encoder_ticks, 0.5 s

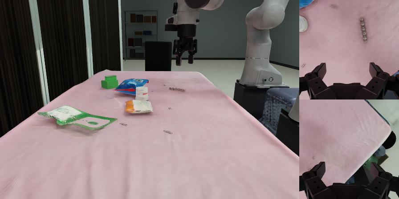R joints 1 -27 -23 -138 -11 113 -13, 376 -430 332, 1 0 -100, -74 -67 -1, 85. L joints -2 0 -33 -143 1 143 -42, 390 -15 145, 1 0 -100, -62 -79 -1, 85. Camera 470 911 266, 7 -95 -30, -100 -8 0
2055,1740,1781,478,1923,3331,1895,85,2029,2053,1674,426,2061,3677,1569,85

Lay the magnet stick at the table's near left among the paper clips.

2060,1746,1775,480,1916,3334,1889,85,1960,2240,1702,541,2219,3709,1292,85
